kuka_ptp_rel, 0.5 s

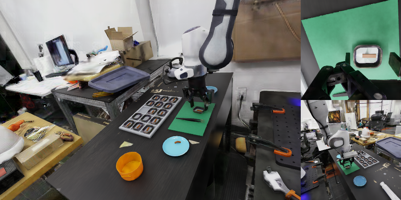R joints -31 21 15 -147 -24 166 -74, 424 -84 26, -1 0 -100, -98 20 1, 66. Camera 225 530 450, 54 -70 -47, -84 -50 -22

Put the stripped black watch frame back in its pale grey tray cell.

PTP_REL {A1 -1.22, A2 -1.90, A3 1.41, A4 -1.27, A5 0.86, A6 -0.56, A7 -0.83}
GRIP(8.4)
